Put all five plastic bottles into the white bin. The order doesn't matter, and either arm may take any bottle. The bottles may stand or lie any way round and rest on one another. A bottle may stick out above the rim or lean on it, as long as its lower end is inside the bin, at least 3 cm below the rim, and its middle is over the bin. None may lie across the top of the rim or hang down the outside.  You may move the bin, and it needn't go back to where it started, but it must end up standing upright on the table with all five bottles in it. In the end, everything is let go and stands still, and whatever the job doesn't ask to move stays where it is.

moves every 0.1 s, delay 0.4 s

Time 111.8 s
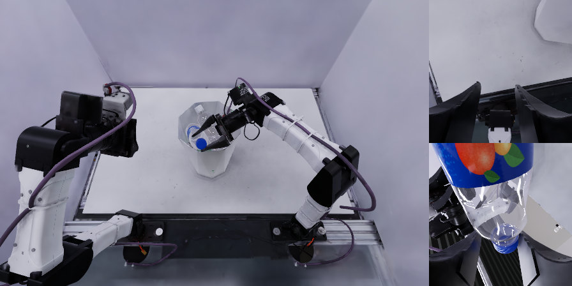C559 R489627326414531459551554433048 L438626328513575565598501480047

R525461476515500507500
R532458469513502506500
R535459466512504505500
R526475476509503503500
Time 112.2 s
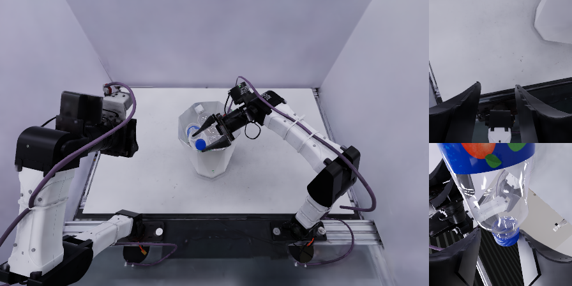C559 R490625325414531459551556435048 L438626328513575565598501480047

R521494482503504499500
R516507490499504496500
R516511491498504496500
R515505492500503497500
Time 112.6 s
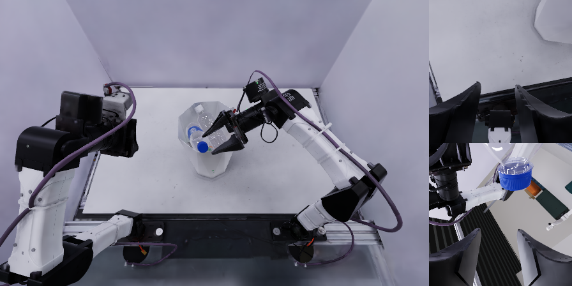C559 R498612316412529463547565440048 L438626328513575565598501480047

R514503490502503499500
R512503491
R510506493502502499500
R509505495
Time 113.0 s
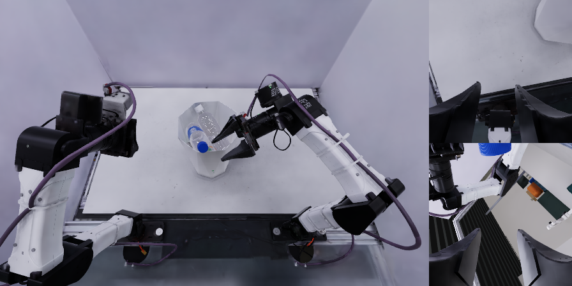C559 R504612311411531465546563437048 L438626328513575565598501480047

R508505497501502499500
R508506496
R508506495
R506505496
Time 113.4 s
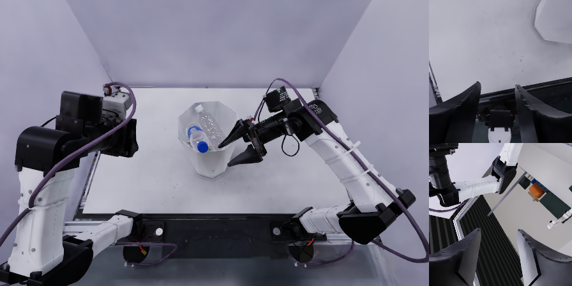C559 R507611308411531467545562436049 L438626328513575565598501480047

R504504498503501500500
R502503501503500500500
R501504502503500500500
R501504502503500501500
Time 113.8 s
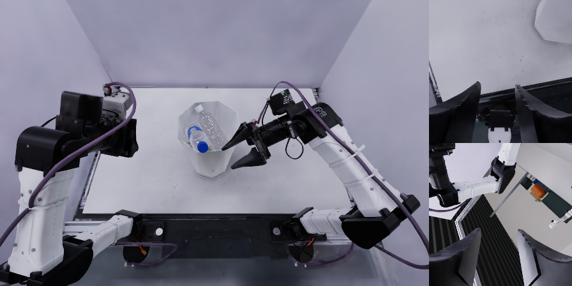C559 R509612307411531467545560434049 L438626328513575565598501480047

R500503503504500501500
R500503502504500501500
R500501502504500501500
R500501502503500501500
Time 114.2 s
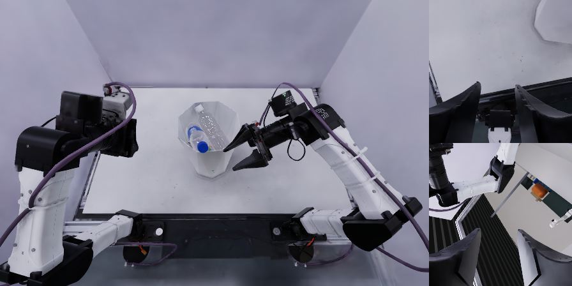C559 R510612306411532467545559433049 L438626328513575565598501480047

hold
hold
hold
hold
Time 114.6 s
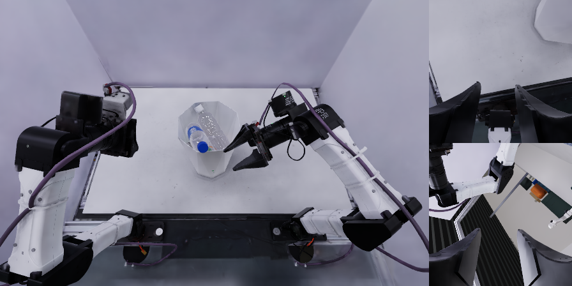C559 R510612306411532468545560434049 L438626328513575565598501480047

hold
hold
hold
hold
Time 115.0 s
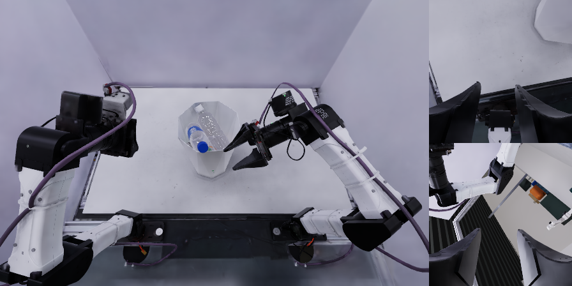C559 R510613306411532468545562435049 L438626328513575565598501480047

hold
hold
hold
hold
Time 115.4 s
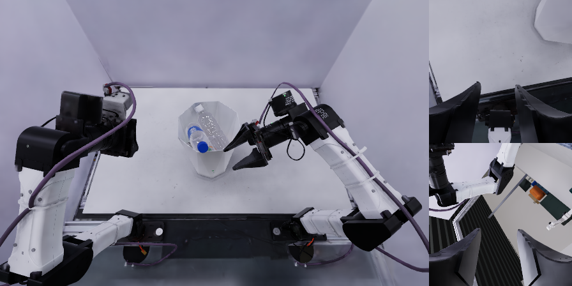C559 R510613307411532468545562435049 L438626328513575565598501480047

hold
hold
hold
hold
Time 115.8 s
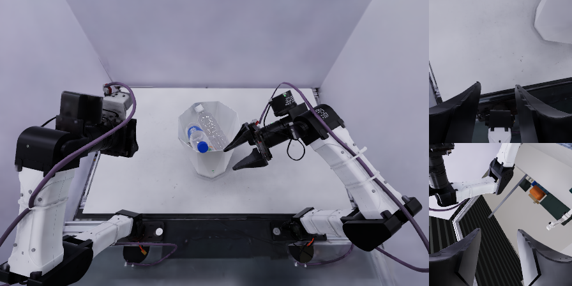C559 R510613306411532468545562436049 L438626328513575565598501480047

done
